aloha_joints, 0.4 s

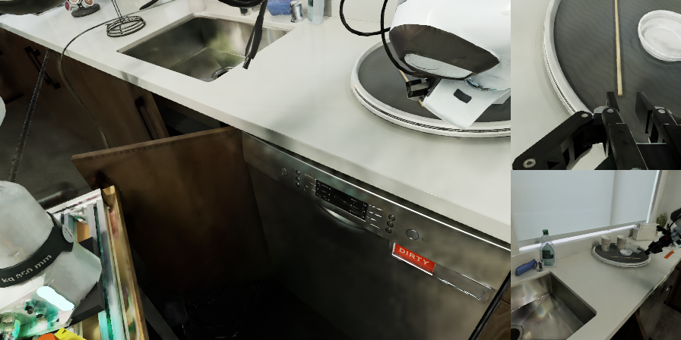R joints -21 40 2 -84 54 118 62, 742 -96 834, 33 65 -68, 91 -41 4, 23. Camera 274 -494 1207, 20 72 -67, 90 -41 -17
[-0.371, 0.706, 0.032, -1.465, 0.949, 2.054, 1.084, 0.26]

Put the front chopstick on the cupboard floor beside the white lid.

[-0.383, 0.726, 0.027, -1.432, 0.951, 2.019, 1.128, 0.26]
